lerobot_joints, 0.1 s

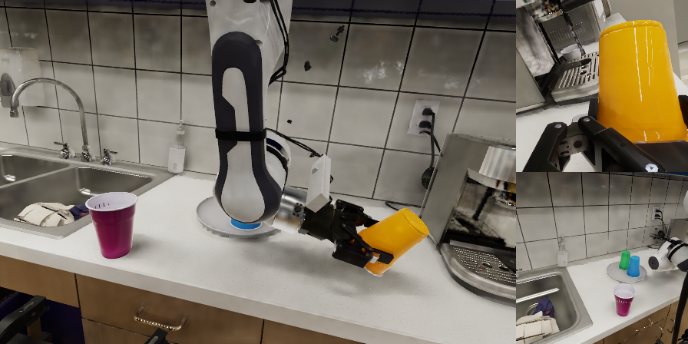R joints -28 38 3 -123 -113 107 -5, 452 -446 229, 1 -98 -18, -96 4 -27, 76. Camera -15 -265 476, 94 16 -29, 20 -98 9
{"j1.pos": -28.2, "j2.pos": 38.0, "j3.pos": 2.8, "j4.pos": -122.7, "j5.pos": -112.5, "j6.pos": 107.1, "j7.pos": -5.1, "grip.pos": 87}

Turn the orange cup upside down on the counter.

{"j1.pos": -27.3, "j2.pos": 39.0, "j3.pos": 2.3, "j4.pos": -121.4, "j5.pos": -110.3, "j6.pos": 108.4, "j7.pos": -22.3, "grip.pos": 87}
